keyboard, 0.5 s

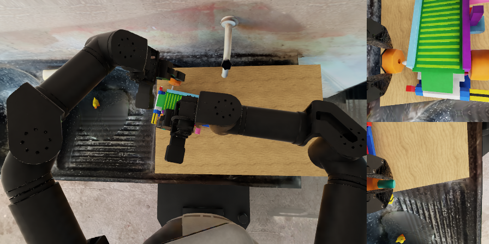R -140 798 78, -41 91 -4, -90 -39 19, 15. L -101 799 262, 27 96 10, -95 24 22, 44. Camera 890, -9 99 12, 100 9 0

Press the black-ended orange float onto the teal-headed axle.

R> r1 x15 L> a3 s3 k1 l1 x44
